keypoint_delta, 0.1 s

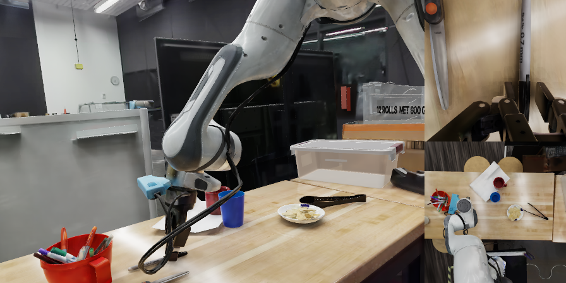R -121 332 642, -23 97 -11, -38 1 93, 28. Camera 350, -1 11 99, 100 7 0

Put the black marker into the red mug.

R502501500489501527509500476
